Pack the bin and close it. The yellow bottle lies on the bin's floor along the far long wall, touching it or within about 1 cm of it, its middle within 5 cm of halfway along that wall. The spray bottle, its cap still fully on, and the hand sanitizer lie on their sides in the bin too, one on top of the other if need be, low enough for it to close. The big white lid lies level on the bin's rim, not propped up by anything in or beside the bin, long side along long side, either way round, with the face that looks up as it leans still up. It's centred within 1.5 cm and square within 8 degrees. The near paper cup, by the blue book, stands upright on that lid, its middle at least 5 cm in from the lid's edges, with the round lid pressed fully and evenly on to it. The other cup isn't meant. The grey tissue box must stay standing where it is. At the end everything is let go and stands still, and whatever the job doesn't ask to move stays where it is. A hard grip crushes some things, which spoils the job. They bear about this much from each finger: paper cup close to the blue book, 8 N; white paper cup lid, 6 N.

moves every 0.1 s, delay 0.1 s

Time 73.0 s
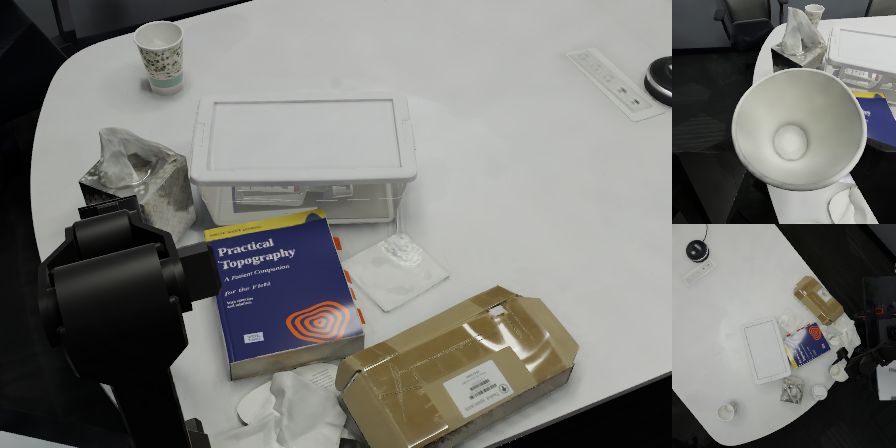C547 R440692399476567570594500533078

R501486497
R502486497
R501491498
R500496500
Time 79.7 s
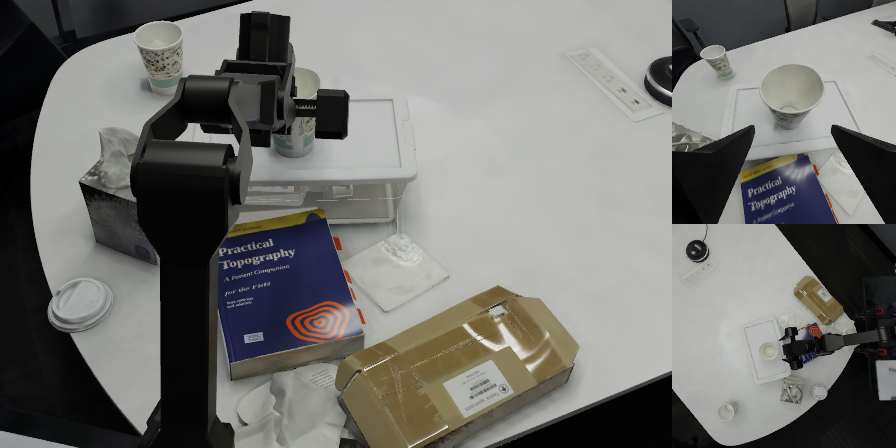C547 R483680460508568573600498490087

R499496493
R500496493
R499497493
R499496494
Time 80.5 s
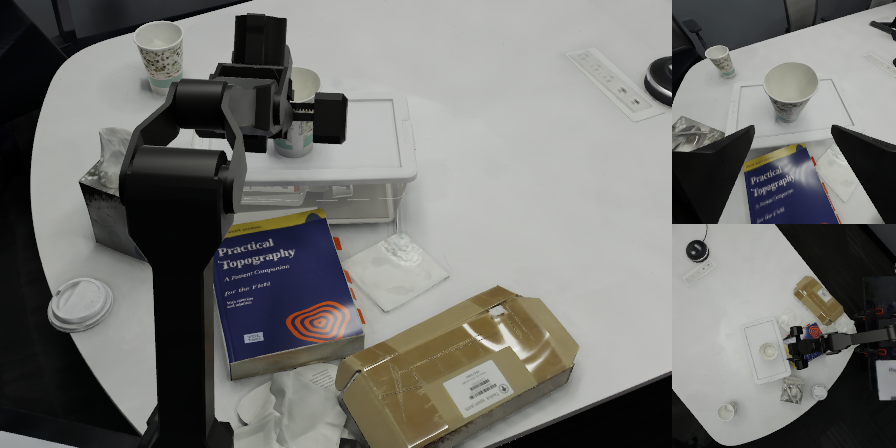C547 R483677455509567573600498490087

R500498496
R499498496
R499498496
R500498496
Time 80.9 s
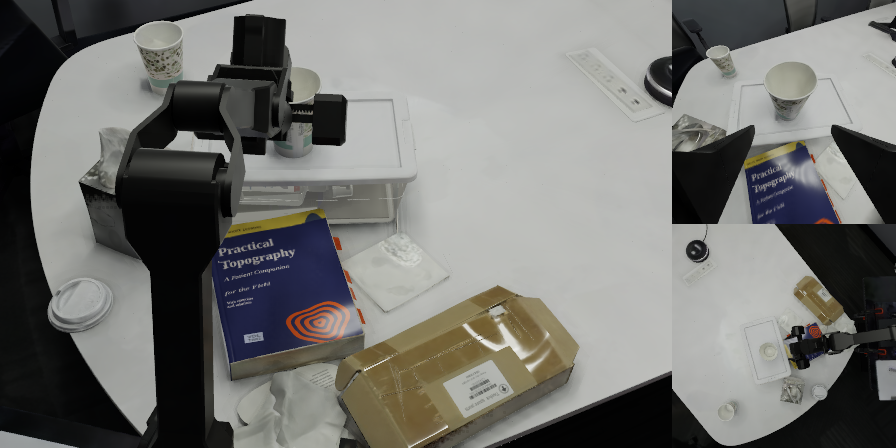C547 R482676453509567573600498490087

R500497495
R499498495
R500497496
R500498496
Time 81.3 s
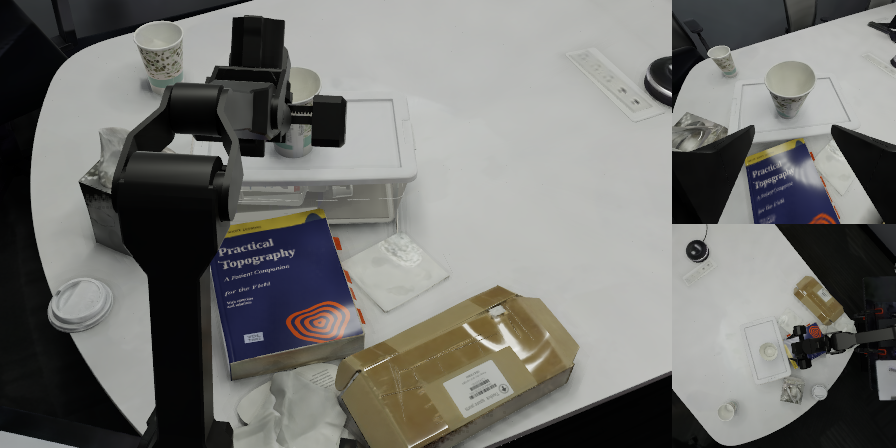C547 R482675451509567573600498490087

R500497497
hold
hold
hold
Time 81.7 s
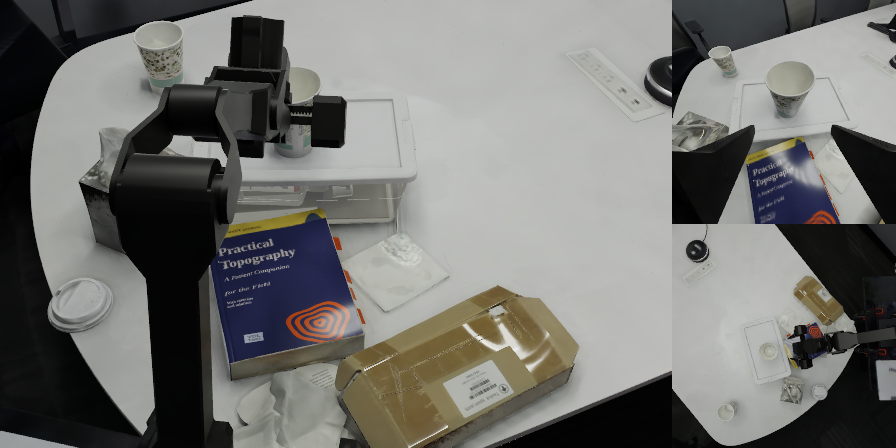C547 R482675451509567574600498490087

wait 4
R490505500499498500500
R465520498499493500500
R432538490498486501500
R406554477497480501500
R394560461497476500500
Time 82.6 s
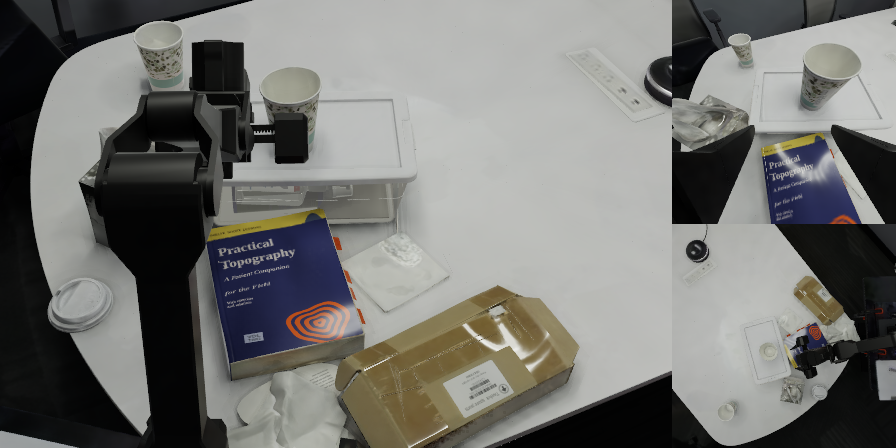C547 R464684448499569573600498504087

R395560446497474500500
R406555434497475500500
R424545432498477500500
R446532441498482500500
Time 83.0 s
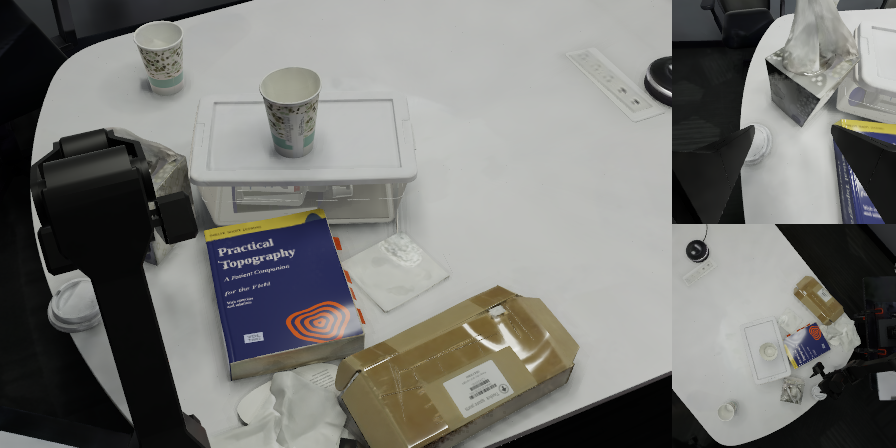C547 R425706425474571565593499538087

R471518462499489500500
R489508484499496500500
R498502497
hold
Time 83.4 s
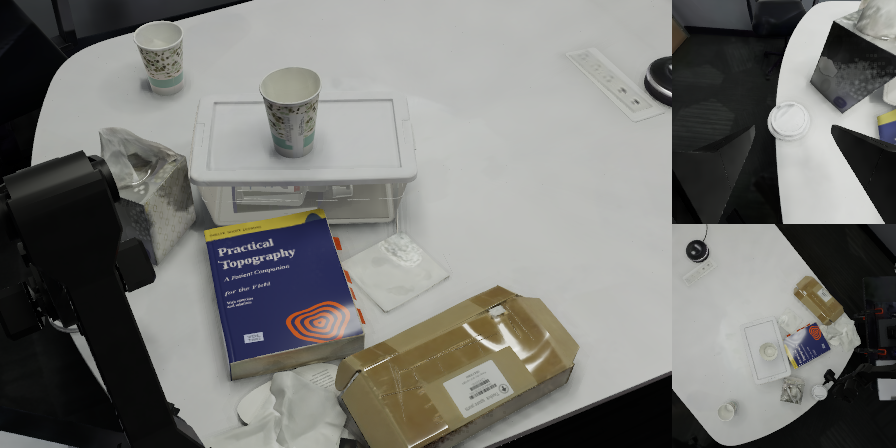C547 R414712412466572560587499550087

hold
hold
R499505503
R496509506
R496512506
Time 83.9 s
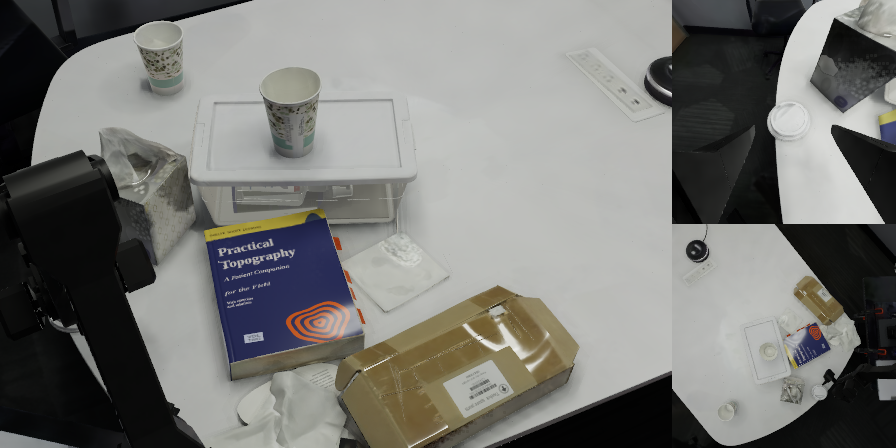C547 R414714413466572560587499550087

R496512507
R496512507
R496512507
R496512506
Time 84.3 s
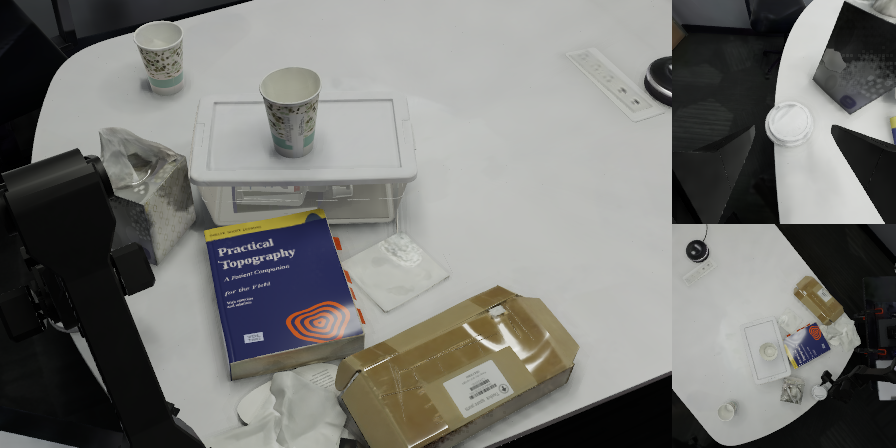C547 R412719415466572560587499550087

R496511506
R497507504
R498506505
R498507505
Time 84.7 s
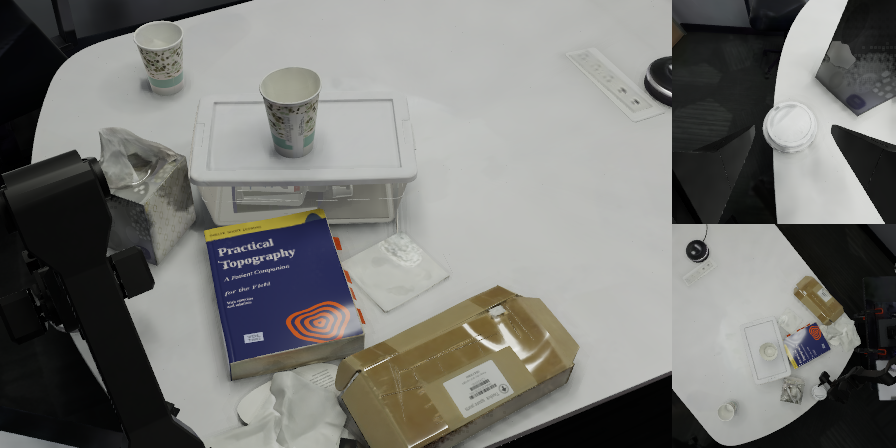C547 R411722417466572560587499550087

R497508505
R498505503
R498504502
R498505502
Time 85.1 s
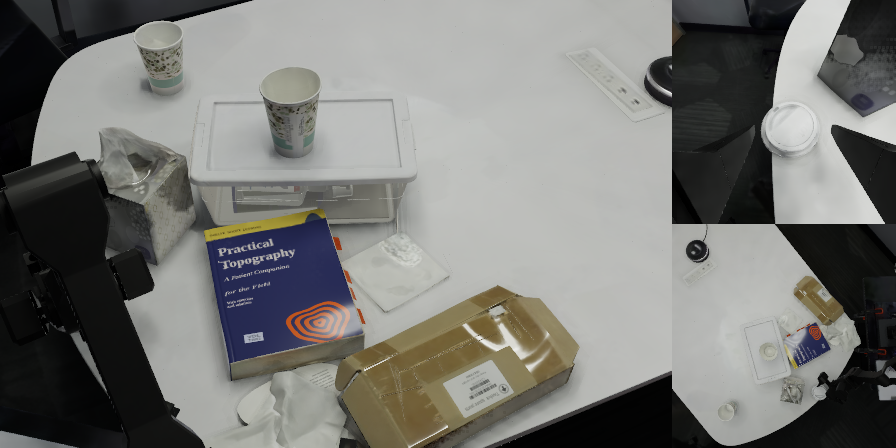C547 R410725419466572560587499550087

R498506503
R498505503
R498503503
R499503503
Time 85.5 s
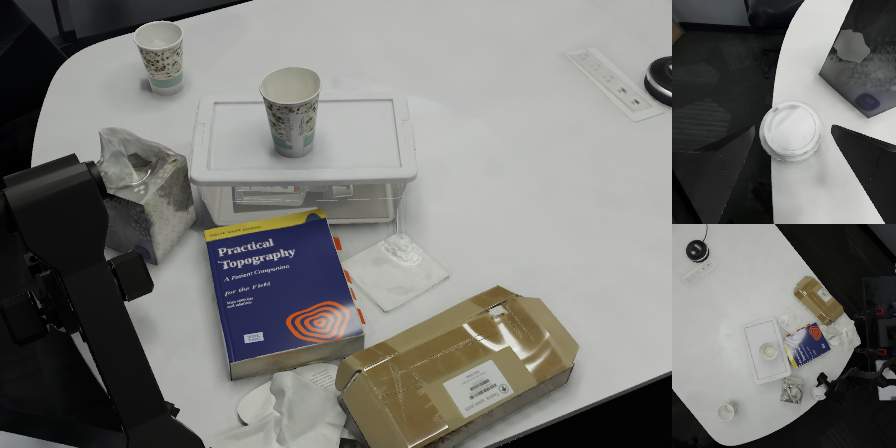C547 R410727420466572560587499550087

R499504502
R499505503
R498504503
R498504502
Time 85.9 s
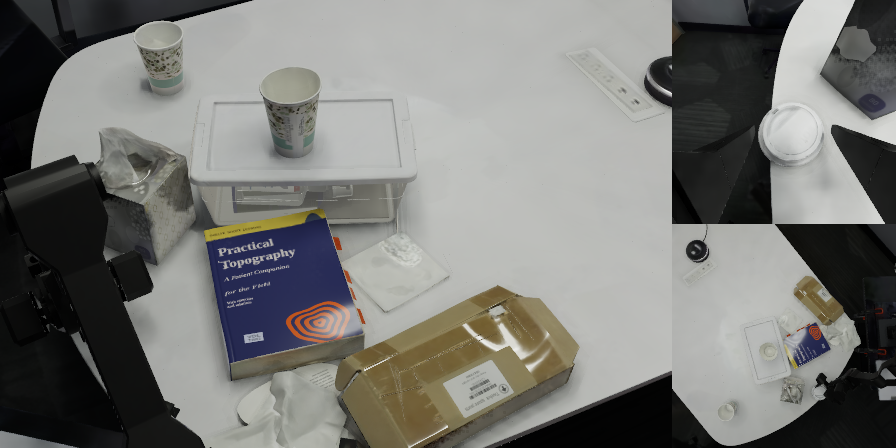C547 R409728421466572560587499550087

R498503502
R499504502
R499504503
R499504503
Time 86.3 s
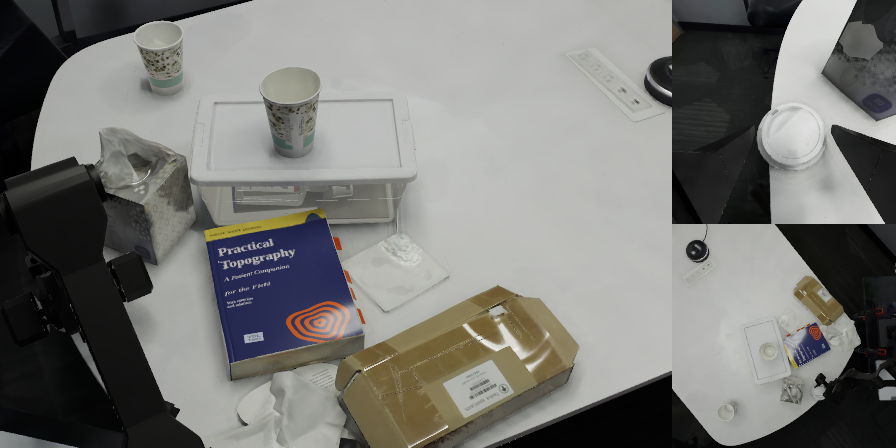C547 R409730421466572560587499550087

R498504503
R499502502
hold
hold
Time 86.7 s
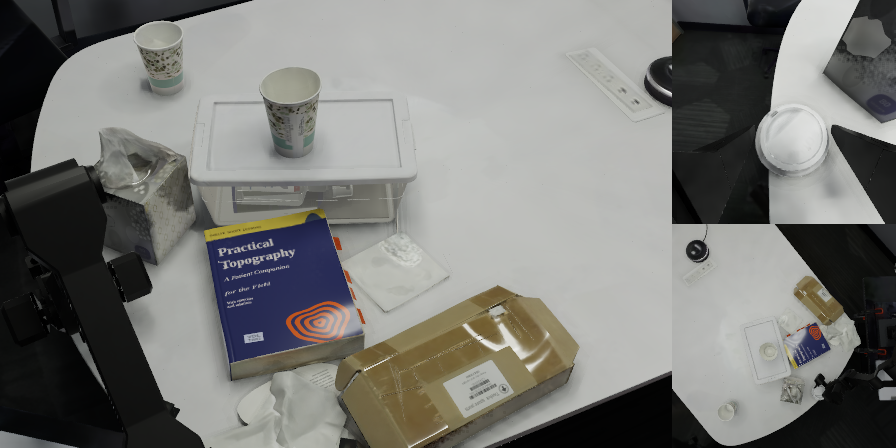C547 R408731422466572560587499550087

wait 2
R500500500501500500484
R500500500501500500484
R500500499500500500495
hold
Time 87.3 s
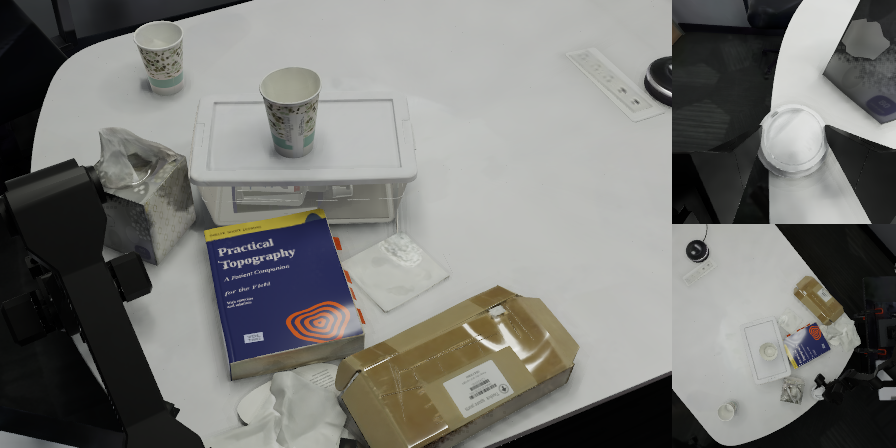C547 R408731423466572561587499550069

hold
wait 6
R501495501
R503489501
R504487503
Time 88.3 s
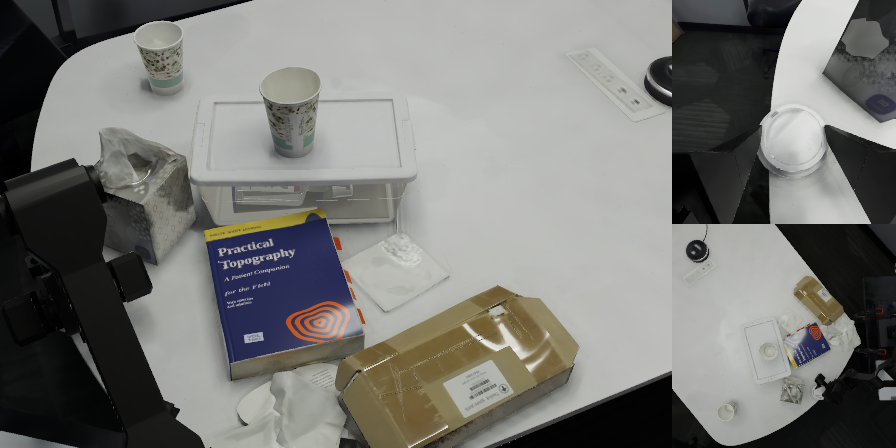C547 R408731422466572560587499550070

R507488504
R507488505
R507488504
R507487504
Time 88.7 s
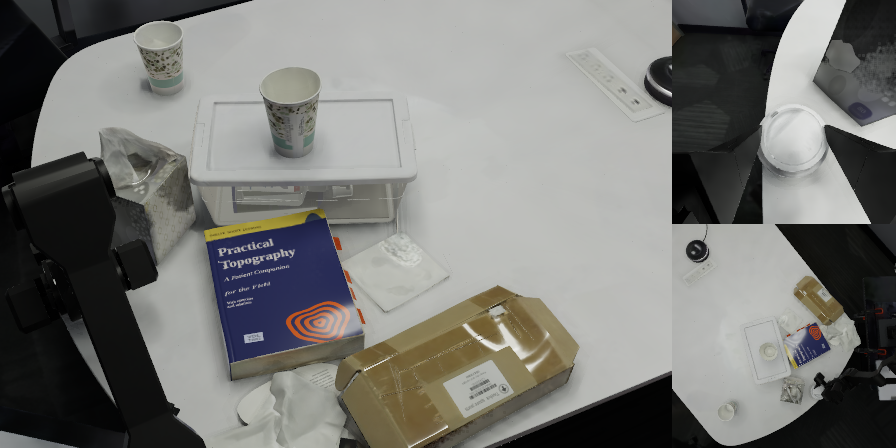C547 R411726424466572560587500549070

R506487503
R505486503
R504486502500501500500
R504486502
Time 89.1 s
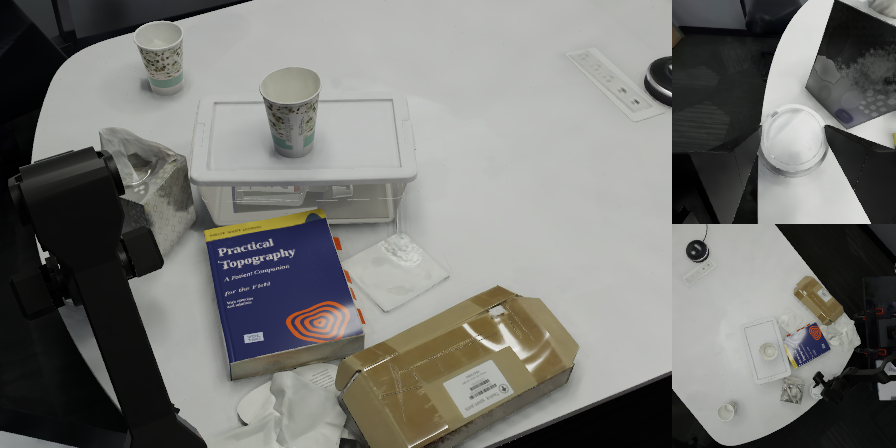C547 R413720425466572560587500549070

R503485502501502500500
R502485501
R503486502
R503486501500501500500
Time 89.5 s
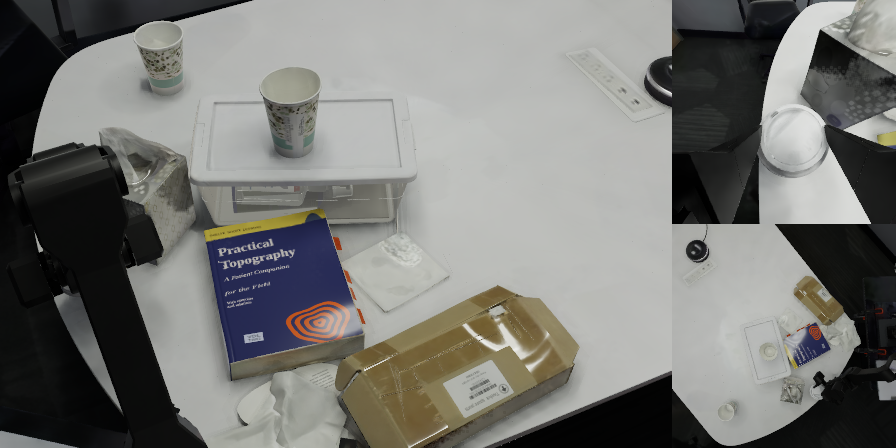C547 R414714426467572561588499548070

R504486501500502500500
R503485502
R503487501499502500500
R503486502
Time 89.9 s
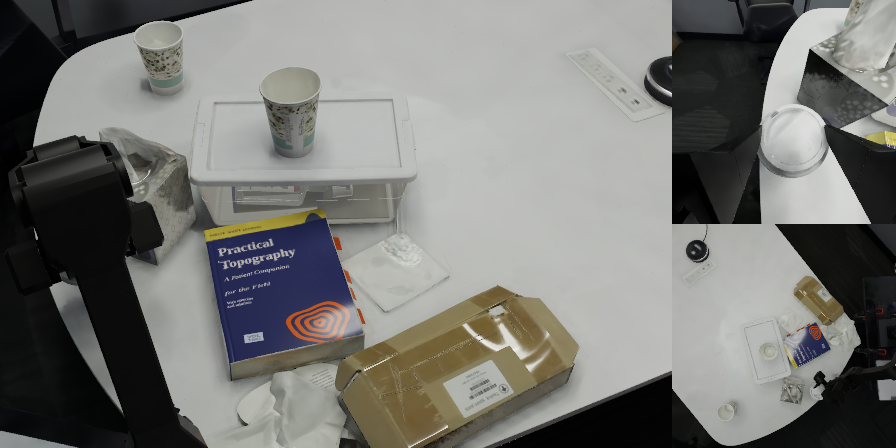C547 R415709426468572562589500546070

R502485502500502500500
R503484502
R502485502
R502485502501501500500
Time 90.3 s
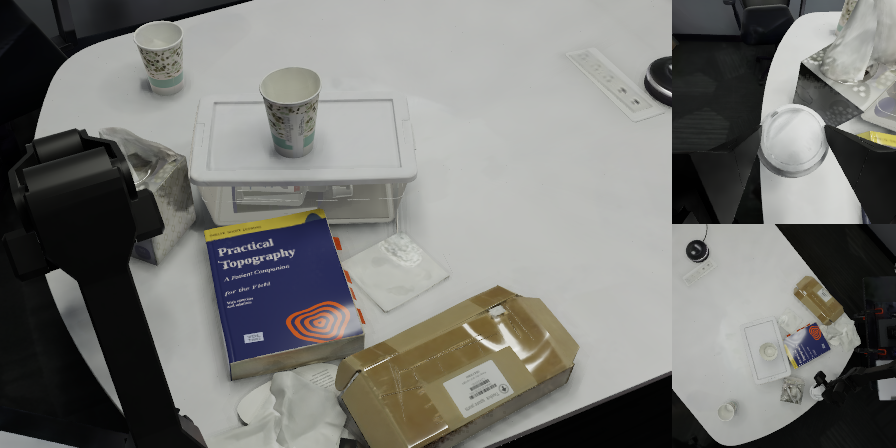C547 R417703427470572562590500544070

R503485502
R503485502500502500500
R501484502
R501491501
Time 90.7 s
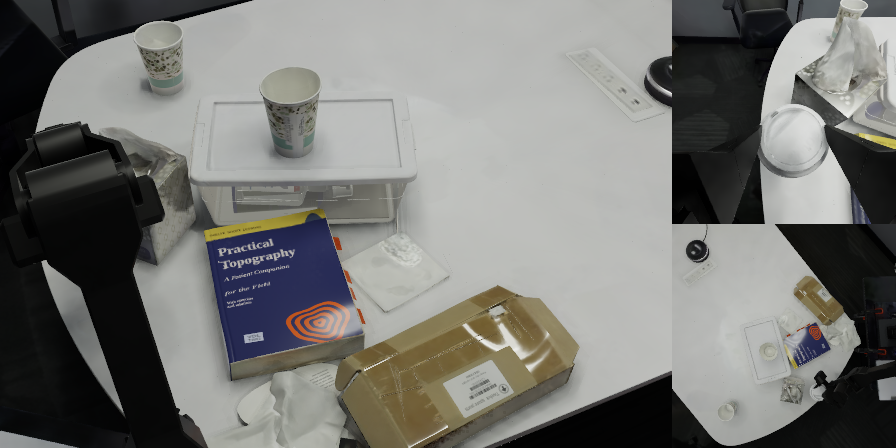C547 R418698428471572563590499543070

R500496501
hold
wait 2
R507495507501502500500
R527485523500508500500
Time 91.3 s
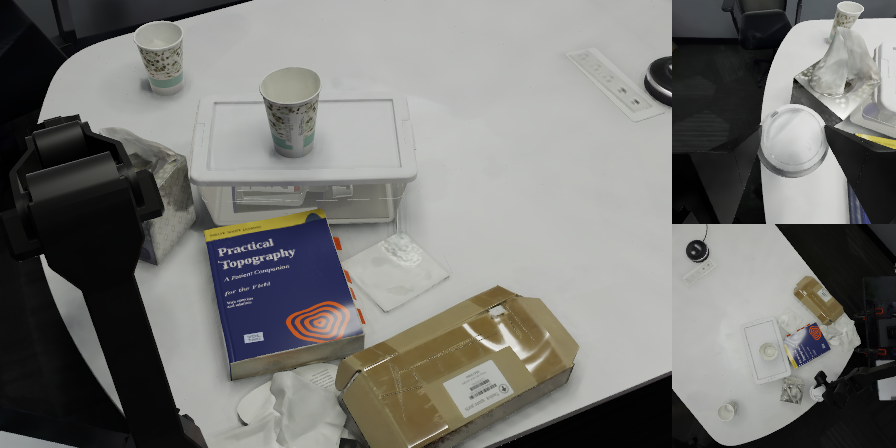C547 R418696428471572563591499542070

R555470540500515500500
R581455549500521501500
R600447545500524501500
R608443534500524500500
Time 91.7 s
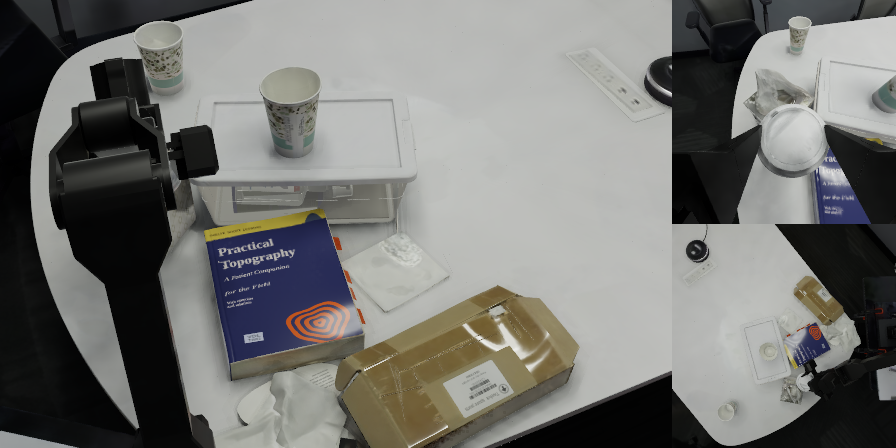C547 R437686441483572567597500525070

R603445519500522500500
R585454507501518500500
R553472500500511500500
R521489499500504500500
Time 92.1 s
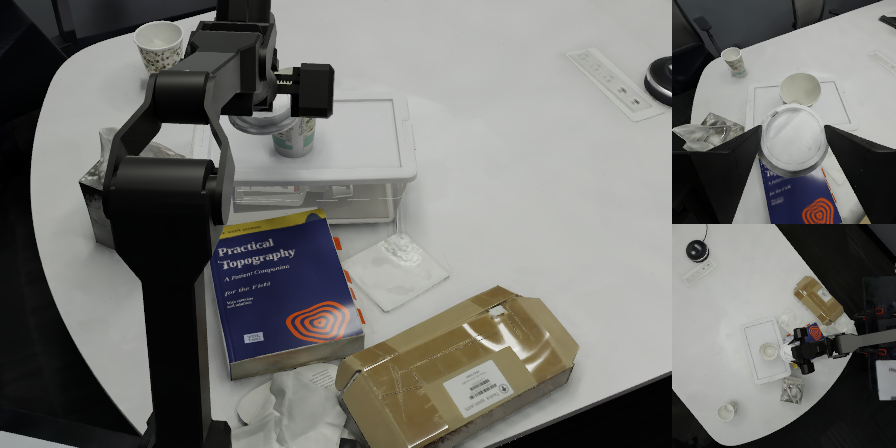C547 R480664451506572569600500492070

R502498500
hold
hold
hold
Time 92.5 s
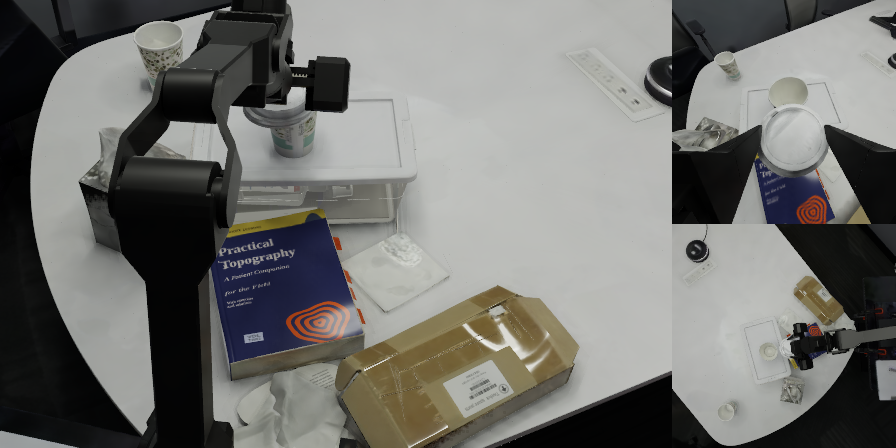C547 R483662451507572569600500490070

hold
R501501505
R501501511
R501502514
R501501513
R501501514
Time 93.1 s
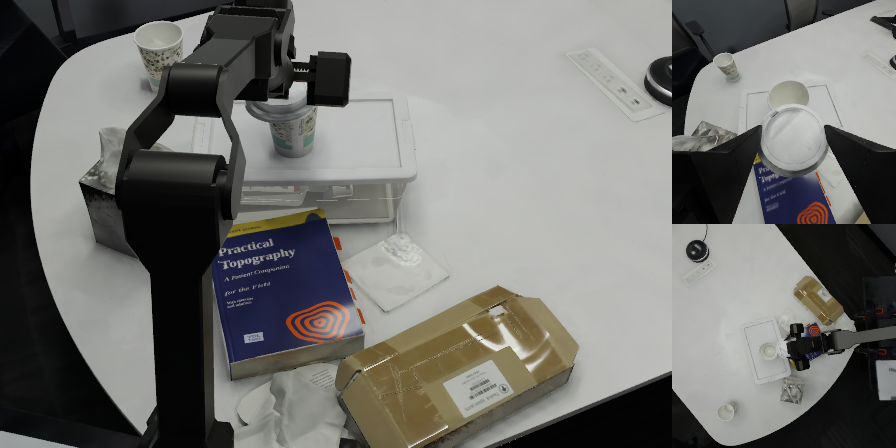C547 R483663455507572569600500490070

R501501514
R502502514
R501502513
R500501514
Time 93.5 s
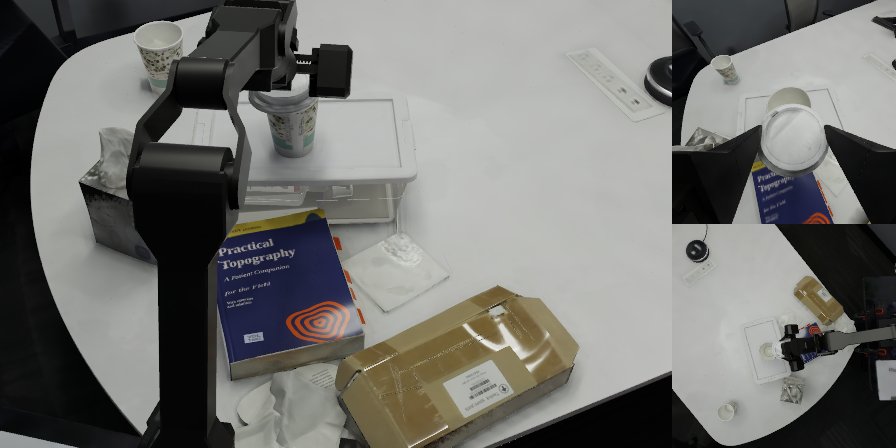C547 R484664461507572569600500490070

R501502514
R501502514
R502503513
R502503513
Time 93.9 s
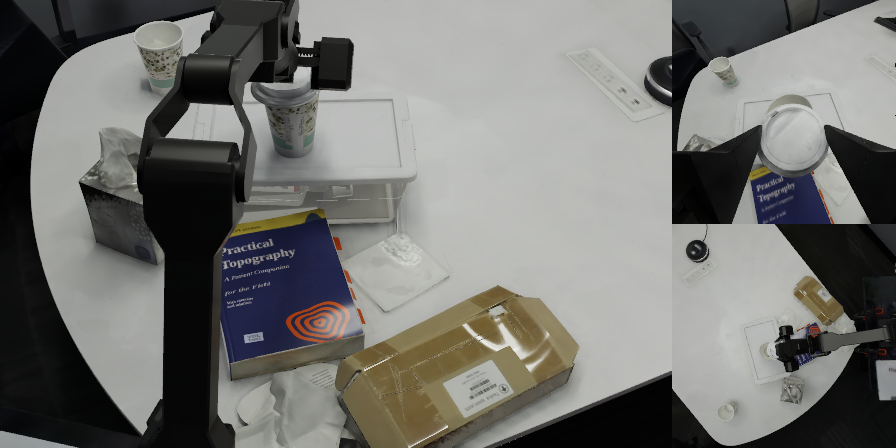C547 R484666466507572569600500490070

R501503513
R501503513
R502504513
R500503508
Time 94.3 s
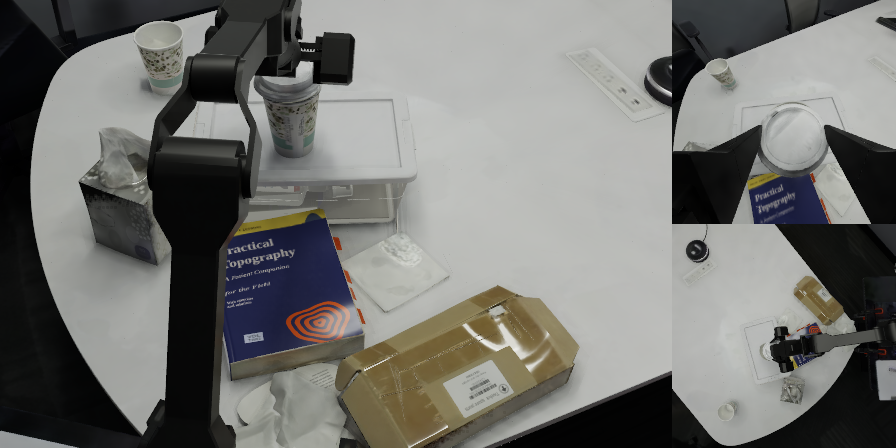C547 R484667471507572569600500490070

R500502507
R501502508
R501503508
R501503506
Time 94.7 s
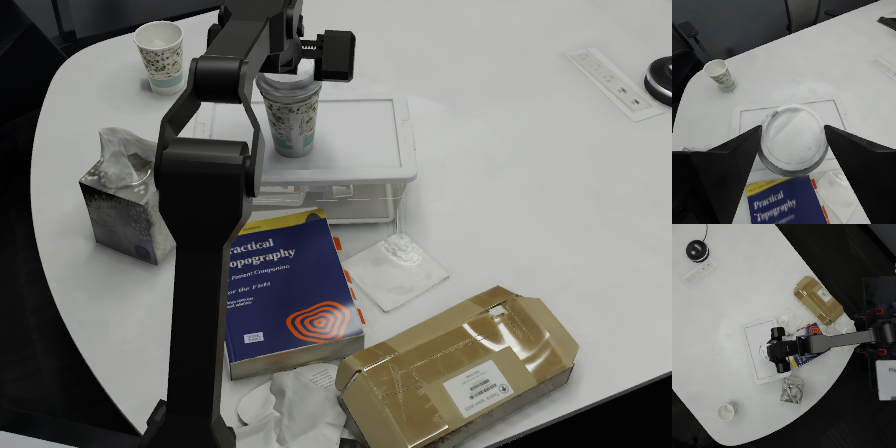C547 R485669474507572569600500490070

R501505505
R501505504
R501505503
R500505502
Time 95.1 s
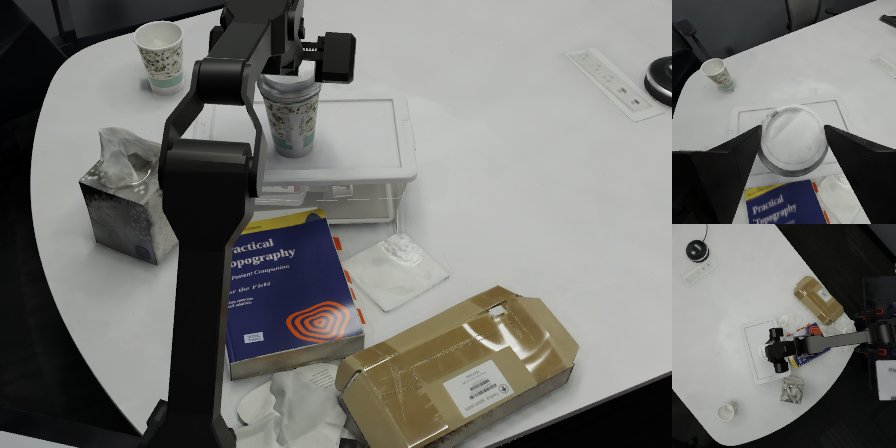C547 R485671476507573569600500490070

R500505501
R500505500
R500505500
R500505500
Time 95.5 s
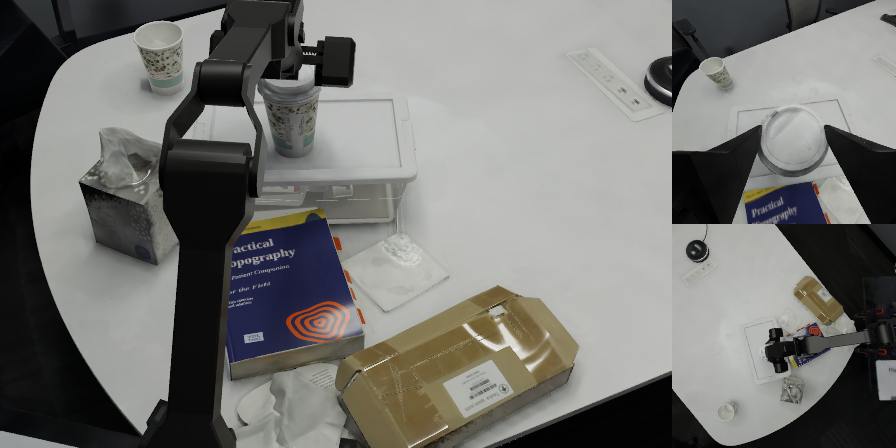C547 R485673476507572569600500490070

R500504500
R500504500
R500505500
R500506500
